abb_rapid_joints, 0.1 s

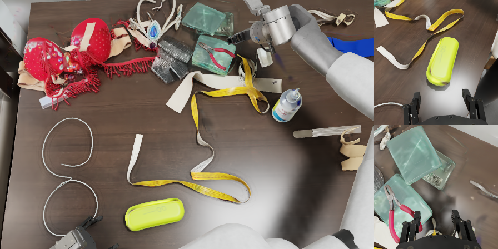R joints 58 53 -72 -63 89 46 -12, 584 -410 85, 48 1 -87, 0 -100 -2, 53. L joints 20 61 12 -105 -24 -4 -58, 264 162 85, 7 -84 -53, -100 -9 0, 72. Camera 112 19 1125, 28 -15 -95, -48 -88 0
T_ROB_R: MoveAbsJ [58.4,52.7,-72.3,-63.0,89.1,45.7,-11.9], vmax, fine, tool0;
T_ROB_R: g_MoveTo 53.5;
T_ROB_L: MoveAbsJ [19.8,60.9,11.9,-105.3,-23.6,-4.5,-57.6], vmax, fine, tool0;
T_ROB_L: g_MoveTo 72.0;

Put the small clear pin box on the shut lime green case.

T_ROB_R: MoveAbsJ [55.8,56.8,-71.9,-67.4,100.3,43.2,-23.2], vmax, fine, tool0;
T_ROB_R: g_MoveTo 53.6;
T_ROB_L: g_MoveTo 72.4;
